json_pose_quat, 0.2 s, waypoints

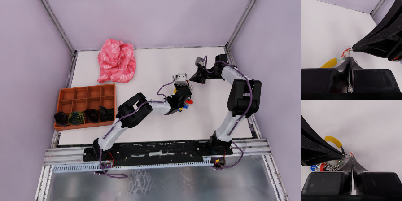R 403 -225 104, 30 84 -45, 94 -34 -1, 2. L 376 -198 94, 92 -37 -14, -29 -87 40, 2. Camera -177 47 947, 47 -2 -89, -5 -100 0
{"right": {"position": [0.403, -0.225, 0.104], "rotation": [0.307, -0.697, -0.486, -0.428], "gripper": 0.002}, "left": {"position": [0.376, -0.198, 0.094], "rotation": [0.256, 0.756, 0.013, 0.603], "gripper": 0.002}}

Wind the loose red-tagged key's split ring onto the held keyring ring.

{"right": {"position": [0.405, -0.220, 0.105], "rotation": [0.311, -0.697, -0.485, -0.427], "gripper": 0.000}, "left": {"position": [0.375, -0.194, 0.090], "rotation": [0.307, 0.752, 0.054, 0.581], "gripper": 0.000}}
